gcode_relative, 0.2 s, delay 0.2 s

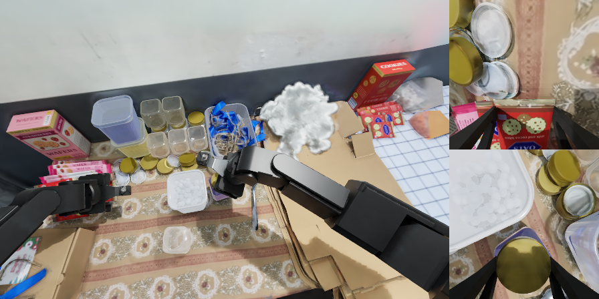R 430 32 83, 12 40 -91, 96 -28 1, 56. L 422 384 24, 39 5 -92, -91 -10 -39, 62. Base. Camera 220 24 628, 50 0 -86, -1 -100 0

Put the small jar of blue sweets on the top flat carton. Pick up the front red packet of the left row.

T1 G91 G1 X-4.4 Y-5.3 Z2.4 A-0.9 B0.7 C0.1 S51.4
T2 G91 G1 X-0.1 Y-1.0 Z0.1 A0.8 B0.2 C0.6 S57.5
